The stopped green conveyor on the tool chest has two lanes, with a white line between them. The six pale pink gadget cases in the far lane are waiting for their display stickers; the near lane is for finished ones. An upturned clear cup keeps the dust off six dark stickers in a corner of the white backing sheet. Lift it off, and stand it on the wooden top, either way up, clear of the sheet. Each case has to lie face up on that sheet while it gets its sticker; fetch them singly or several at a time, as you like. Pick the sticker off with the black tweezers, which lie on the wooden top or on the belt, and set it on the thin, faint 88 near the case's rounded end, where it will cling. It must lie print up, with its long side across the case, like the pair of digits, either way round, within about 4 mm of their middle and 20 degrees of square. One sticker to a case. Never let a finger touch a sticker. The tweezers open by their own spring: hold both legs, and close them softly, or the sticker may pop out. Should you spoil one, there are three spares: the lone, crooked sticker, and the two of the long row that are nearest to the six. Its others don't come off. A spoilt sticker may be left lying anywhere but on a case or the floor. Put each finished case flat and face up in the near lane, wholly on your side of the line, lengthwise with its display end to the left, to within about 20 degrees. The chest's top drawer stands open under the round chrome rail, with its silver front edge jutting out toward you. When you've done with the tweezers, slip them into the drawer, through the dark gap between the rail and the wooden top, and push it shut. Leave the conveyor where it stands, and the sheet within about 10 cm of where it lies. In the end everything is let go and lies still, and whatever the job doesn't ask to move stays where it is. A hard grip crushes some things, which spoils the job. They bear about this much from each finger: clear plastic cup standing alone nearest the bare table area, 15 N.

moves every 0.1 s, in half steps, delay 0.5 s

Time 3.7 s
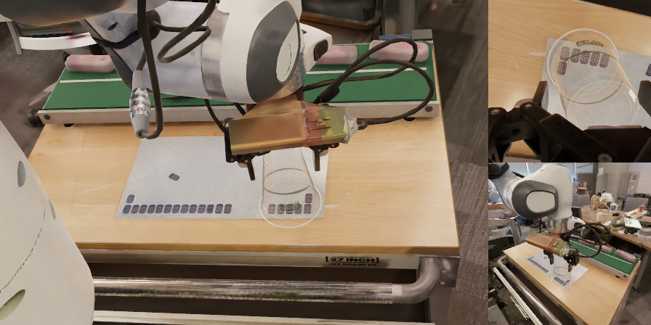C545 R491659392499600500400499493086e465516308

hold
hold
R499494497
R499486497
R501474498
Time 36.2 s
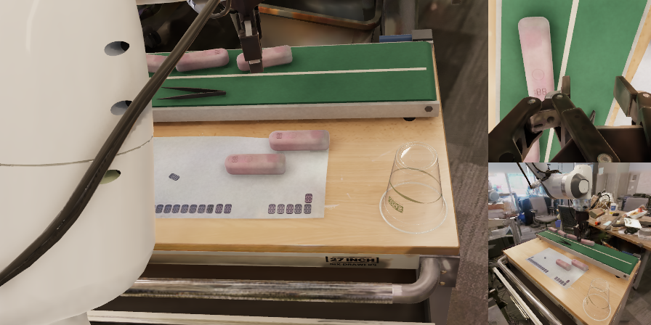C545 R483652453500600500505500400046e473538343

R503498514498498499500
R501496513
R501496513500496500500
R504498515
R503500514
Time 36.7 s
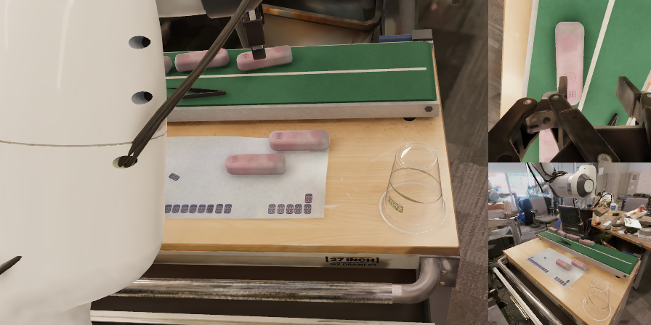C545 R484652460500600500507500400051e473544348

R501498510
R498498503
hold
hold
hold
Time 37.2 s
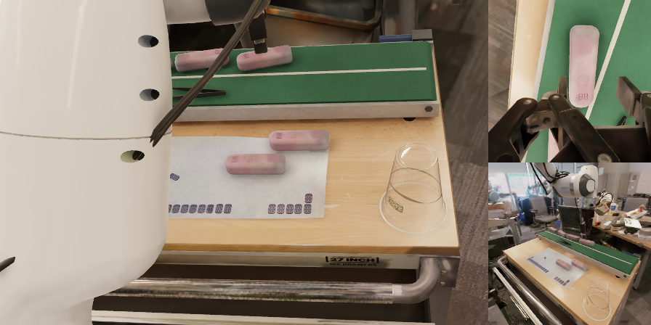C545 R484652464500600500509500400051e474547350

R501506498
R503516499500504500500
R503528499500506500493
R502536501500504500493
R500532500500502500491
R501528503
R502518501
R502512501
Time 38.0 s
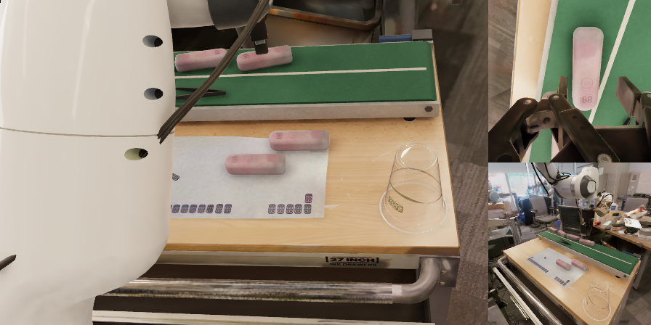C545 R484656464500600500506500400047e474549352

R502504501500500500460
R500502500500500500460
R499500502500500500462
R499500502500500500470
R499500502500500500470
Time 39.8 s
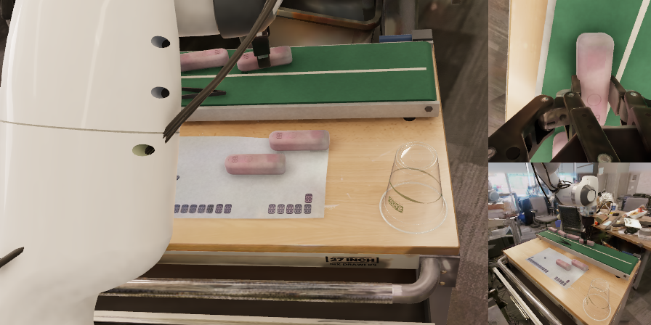C545 R485660464500600500506500400030e474550353

hold
hold
hold
hold
R493500488500502500490
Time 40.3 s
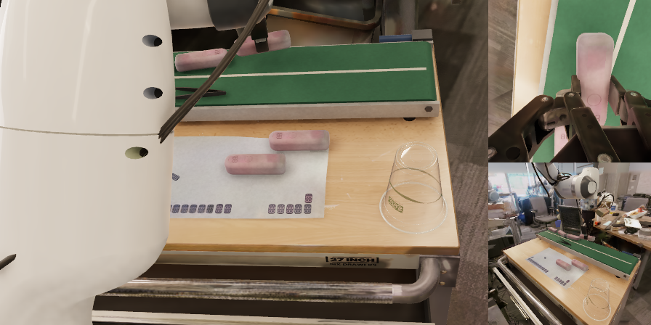C545 R484654464500600499506499400030e473548351

R488502475500504500490
R481502453500506500490
R477502444500508500490
R475504437500510500490
R473504439501510498490
R473504436501508498490
R473504436501508498490
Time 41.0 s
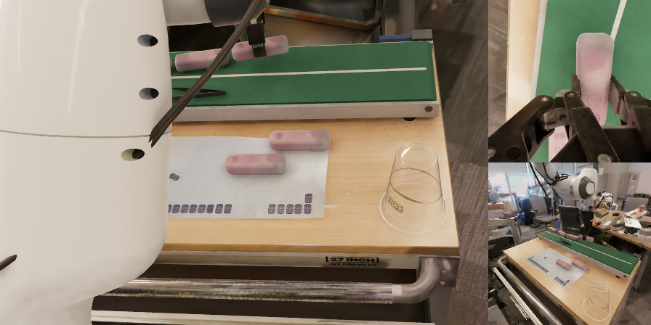C545 R482654458500600499502499400030e472543348

R475504437502510501490
R475504437502510501490
R473506439500508500490
R474508442500508500490
R480524458500506500490
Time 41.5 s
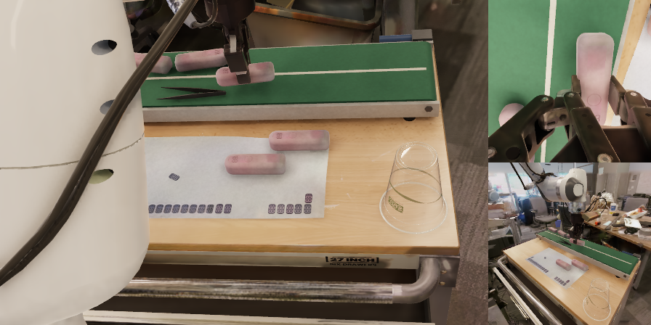C545 R475656442500600499494499400030e469533339

R488536471501504498490
R496526488
R499524497
R502522501
R500530500
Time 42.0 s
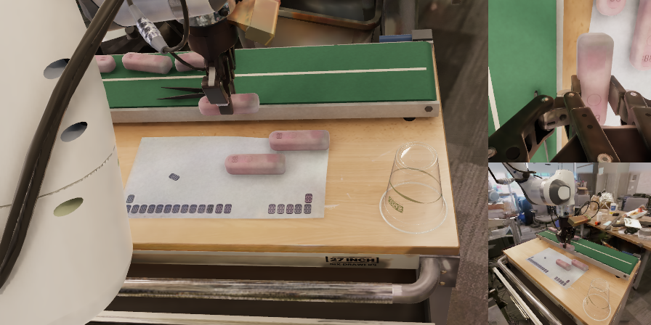C545 R469658429499600499487499401030e467528332

R499526502
R502514501
R502512501
R500514500
R500516500
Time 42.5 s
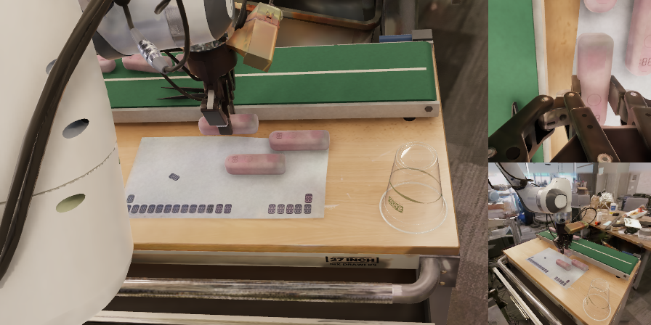C545 R468667427500600499486499401030e467529334

R502516501
R502512501
R501506503500500500514
R501500503500500500511
R500500500500500500511
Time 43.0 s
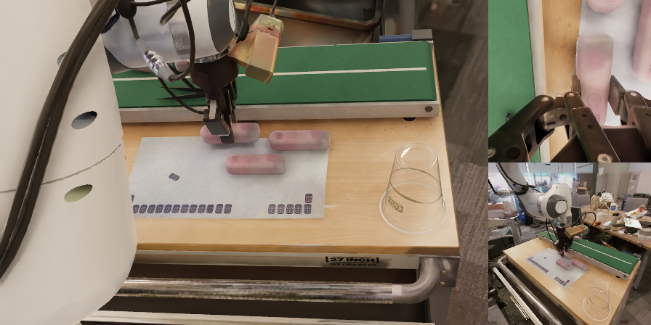C545 R468670427500600499486499401030e467530336

R501502498500500500506
hold
hold
hold
hold
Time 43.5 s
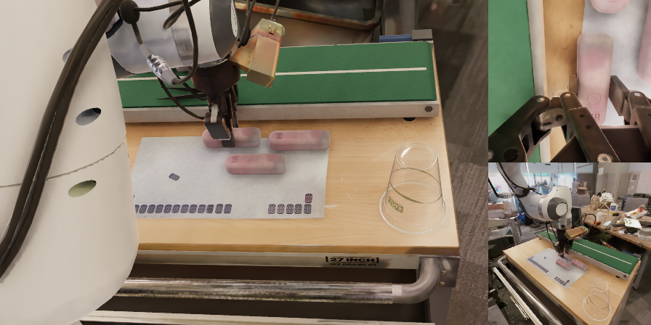C545 R469671427500600500486500401041e468531336

R499486502
R499470502
R496450507
R494440513498498499500
R491444525497494501500
R489448534499494502500
R487460544499494502500
R486470550498494499500
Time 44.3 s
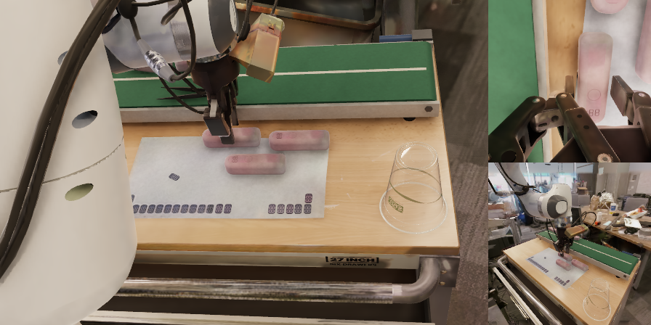C545 R469666428500600500486500401041e467530335

R480486559498494499505
R482494563500494500505
R484496564500494500506
R486494565498494499500
R481494564498494499500
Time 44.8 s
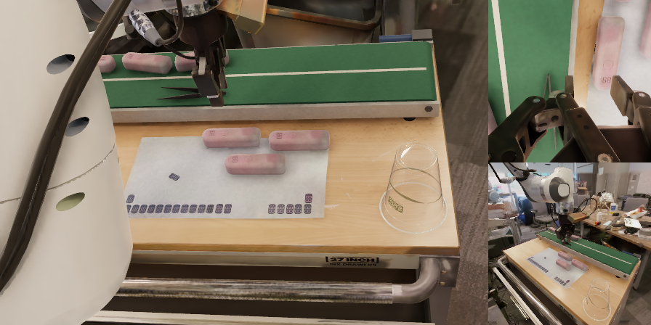C545 R466654438500600500492500400041e466530335

R483496558
R492498538498496499500
R494496530
R493496529500498500500
R493496529
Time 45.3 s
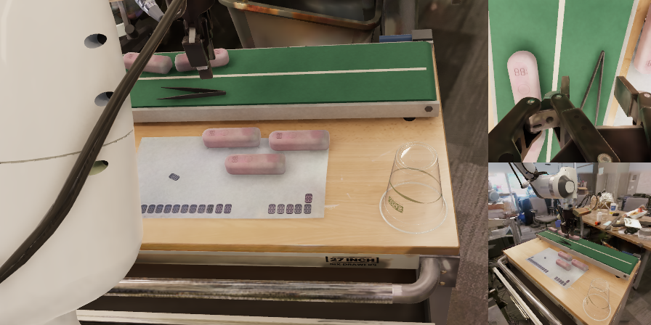C545 R460652455500600500498500400048e465538344

R496500524498498499500
R496498517
R497498515498498499500
R498498513
R500498514
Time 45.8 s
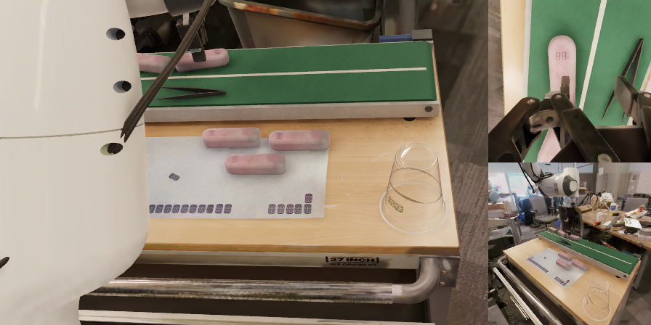C545 R458652463499600500500500400048e465545351

R497498515501498498500
R498498511
R499498504
hold
hold
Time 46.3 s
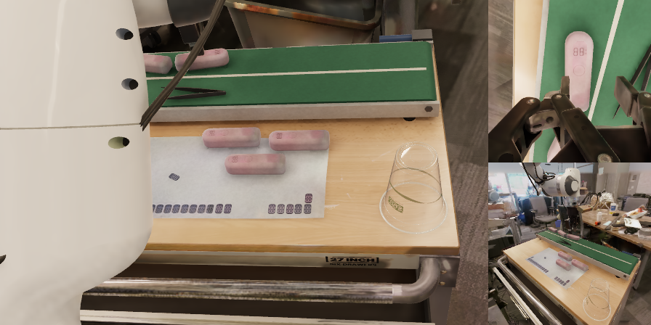C545 R457652468499600499502499400048e464549354

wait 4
R500508500
R499518502500502500500
R498530503
R498534503500504500500
R499532502500502500493
R499526502500500500493
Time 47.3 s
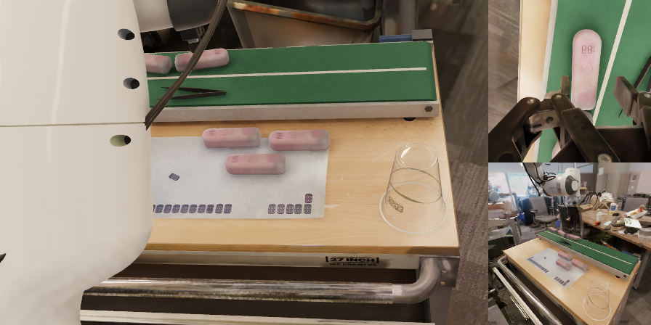C545 R457652469500600499502499400048e464551355

R501518503500500500495
R501512503
R501504503502500501460
R500502500502500501460
R499500497500500500460
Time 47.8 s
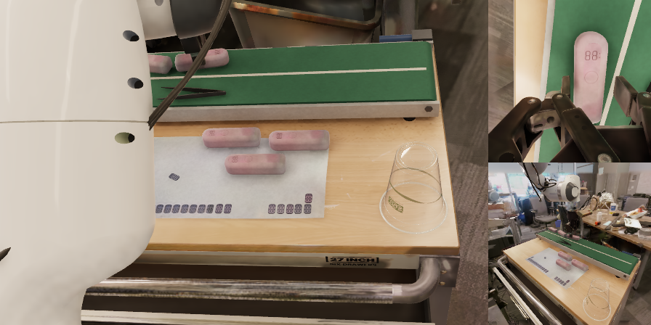C545 R456660469500600499500499400040e463554357

R499498497500500500468
R499498497500500500470
R499498497500500500470
R500498500500500500470
R500498500
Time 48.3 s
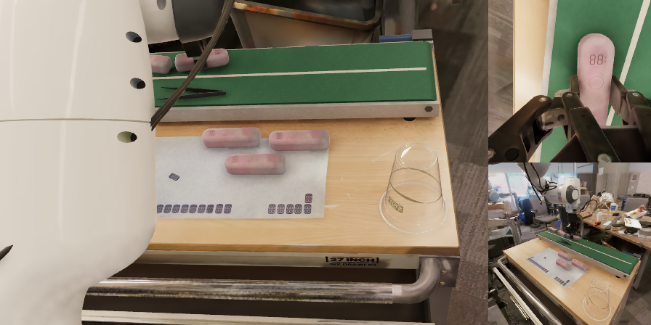C545 R456662469500600499500499400030e463555357

hold
hold
hold
hold
hold
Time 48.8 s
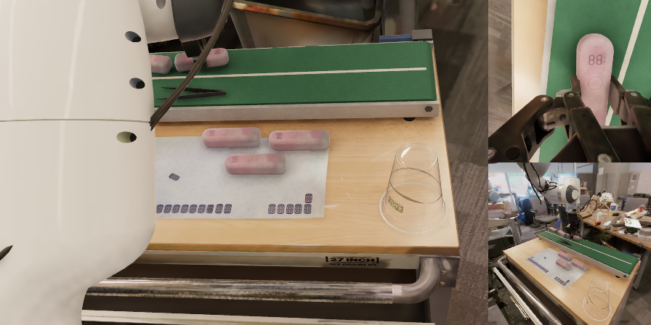C545 R456661469500600499500499400030e463554357

R500486500
R500470500
R500460500
R498460499
R498482499
hold
R500504500
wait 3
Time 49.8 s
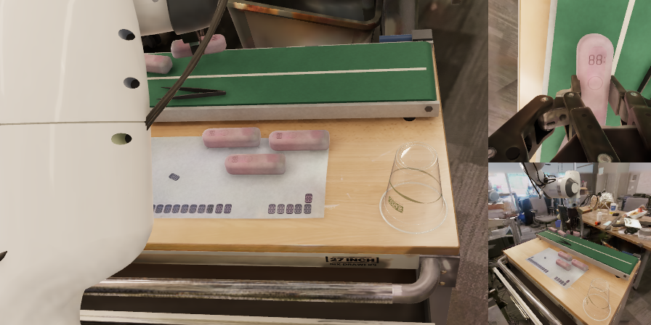C545 R456653469500600499500499400030e463552355

hold
hold
hold
hold
R498500496500508500490
R498502492500516500490
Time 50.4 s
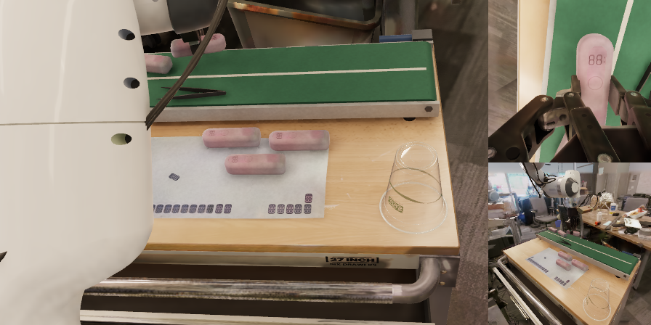C545 R456654469500600499500499400030e463551355

R498502484500526500490
R500500478501532498490
R499498476501536498490
R497500476501538498490
R498500477501538498490
R498500477501536498490
R498500474500536500490
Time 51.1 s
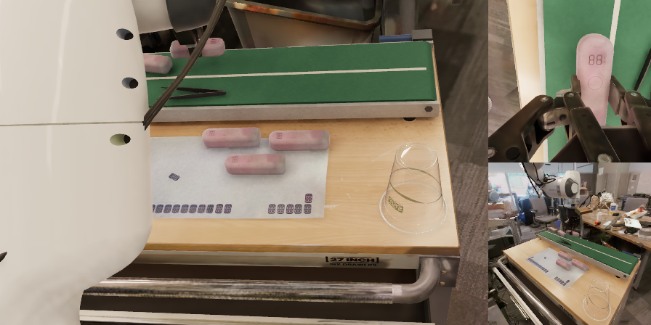C545 R456654467499600499482499402030e463550354

R499500476500538500490
R501500477501538498490
R498500477501538498490
R498500474501538498490
R499500476501538498490
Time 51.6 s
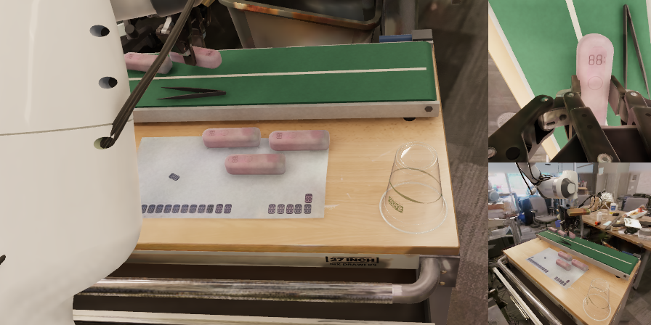C545 R455654461499600499449499414030e461545351

R499500476501536498490
R498500477500536500490
R499500476500538500490
R499500476501538498490
R498500474501538498490
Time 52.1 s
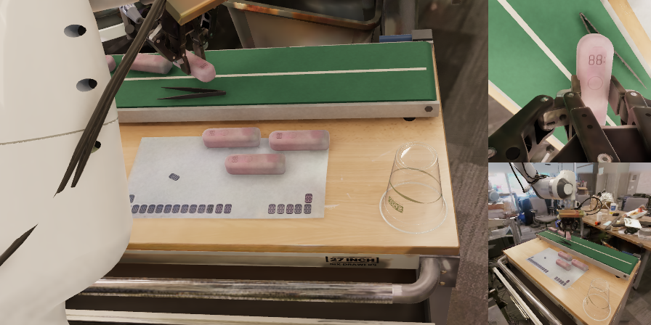C545 R455655455500600499421499438030e459540347

R497500476501538498490
R501500477501538498490
R501500477501536498490
R499500476500536500490
R499498476500538500490
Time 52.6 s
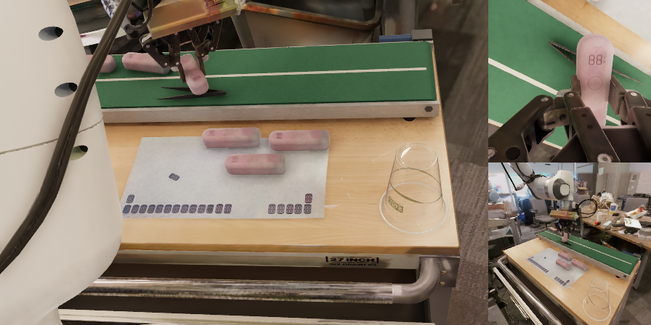C545 R454655449500600499405499470030e458537344

R499498476501538498490
R497500476501538498490
R497500476501538498490
R501500477501538498490
R501498477501538498490
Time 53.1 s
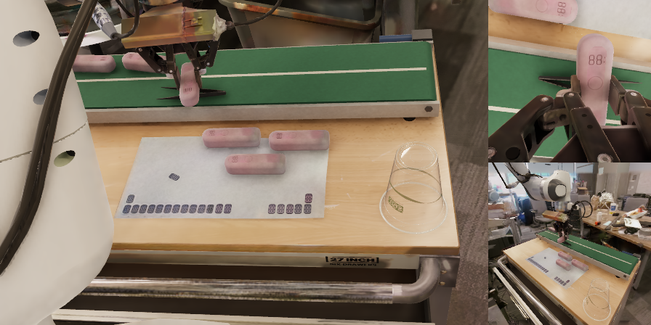C545 R454655444499600499400499505030e456533340

R499500476502538501490
R499500476502536501490
R501500474501536498490
R499498476501538498490
R497500476501538498490
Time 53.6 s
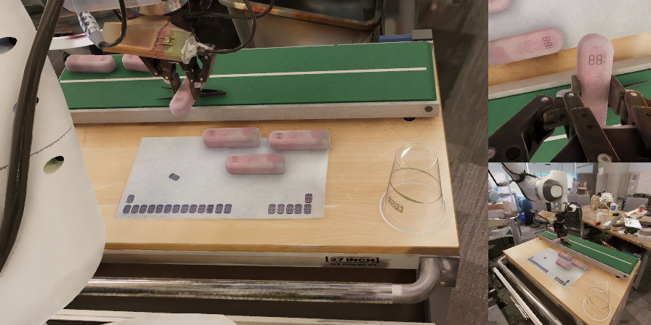C545 R453656438500600499408500540030e454530336

R499500476500538500490
R499500476500538500490
R499498476501538498490
R499500476501538498490
R499500476501536498490
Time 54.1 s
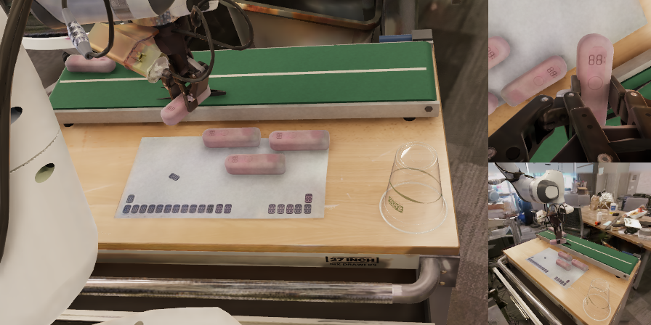C545 R452656432500600499428500570030e453527332

R501500477501538498490
R499498476501538498490
R498498474500538500490
R499500476500538500490
R501500477503538499490
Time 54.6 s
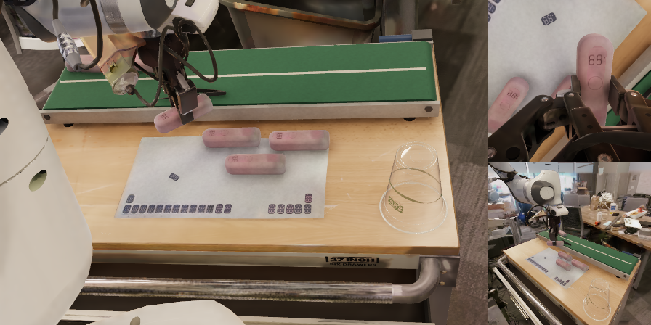C545 R452657426500600499461501592030e452525328

R498502477503536499490
R499504476501534498490
R502520482500526500490
R502534487501518498490
R500542493501510498490
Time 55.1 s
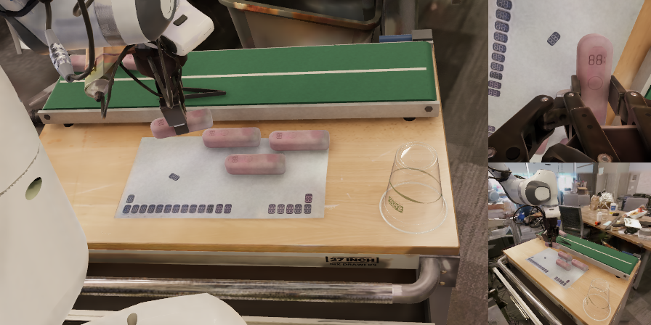C545 R452657421500600499493501600030e452523325

R498536499
R499526502
R502520501
R502516501
R502514501
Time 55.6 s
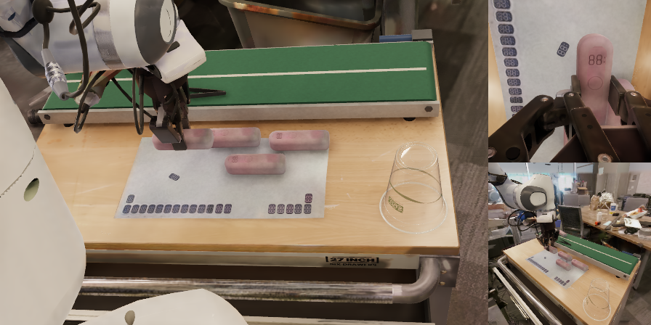C545 R451663417501600499513500599030e451523325

R502512501
R502514501
R502514501
R500514500
R500506500502502501514
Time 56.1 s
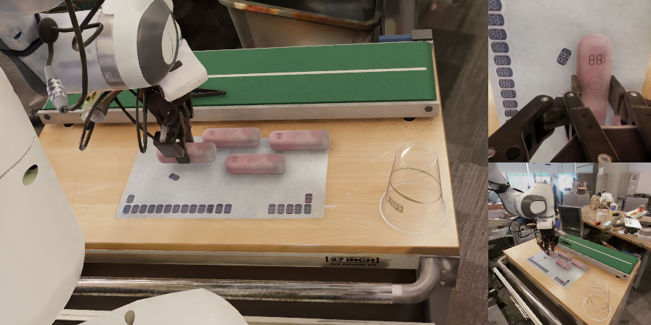C545 R451668417501600499514500599030e449526329

R502502501502502501511
R503498499500500500511
R501500498500500500506
hold
hold
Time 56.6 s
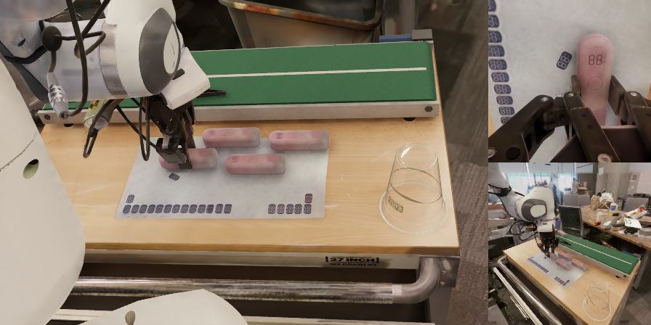C545 R451671417501600500514500599033e449527331

hold
R500484500
R500468500
R497450508
R494442513498502499500
R489444527498504499500
R487448534498506499500
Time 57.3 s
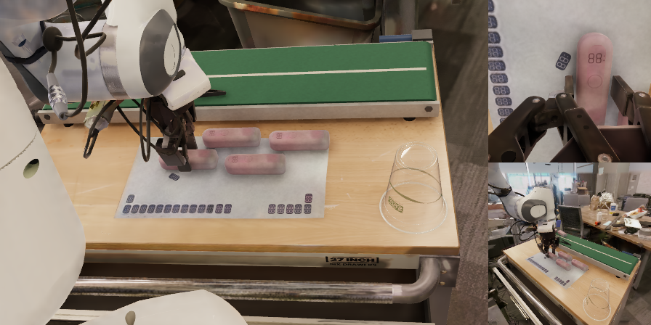C545 R451671417500600500514500599041e449526330

R484462545
R481472550498504499500
R477488559498506499500
R475496563500506500500
R473500566499506502505
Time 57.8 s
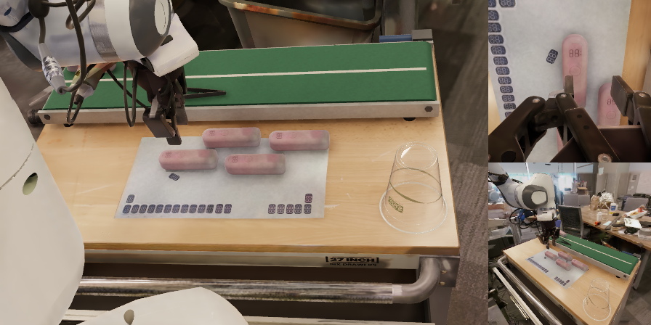C545 R448656424500600500517500599041e449525327

R474498564497506501505
R473496566498506499505
R473498566500506500500
R474500564500506500500
R476498565497506501500
